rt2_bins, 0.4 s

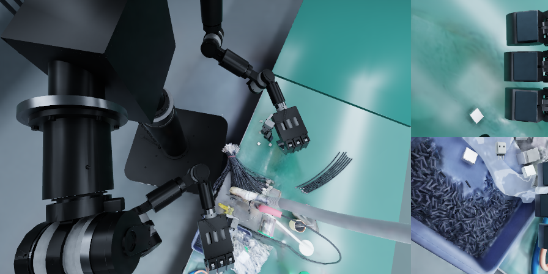R 347 -446 49, -6 3 -100, 25 97 1, 78, tips -112 -51 140, -132 -140 137, -108 -161 137, -83 -180 129. L 522 -3 67, 0 12 -99, 92 -38 -5, 24, tips -112 69 128, -96 97 125, -74 117 126, -51 134 117. Base. Camera 254 -320 920, -6 31 -95, 98 19 0

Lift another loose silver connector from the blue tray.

0 126 126 117 127 129 128 202 128 115 120 156 162 120 155 164 120 153 164 120 128 128 128 128 128 128 203 128 128 128 128 128 128 128 128 128 128 128 128 128 128 128
